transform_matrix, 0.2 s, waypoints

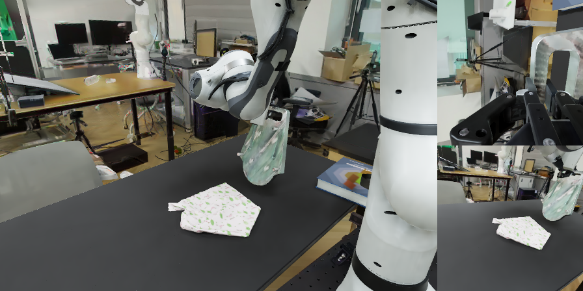R 514 -250 294, 3 -94 -35, -4 35 -94, 16. Camera -120 472 580, 72 -56 -41, -61 -79 0
matrix: -0.999 -0.043 0.026 0.514 -0.039 0.351 -0.935 -0.250 0.031 -0.935 -0.352 0.294; gripper: 0.016

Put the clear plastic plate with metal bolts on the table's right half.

matrix: -1.000 -0.007 0.003 0.519 -0.005 0.395 -0.919 -0.288 0.005 -0.919 -0.395 0.309; gripper: 0.000
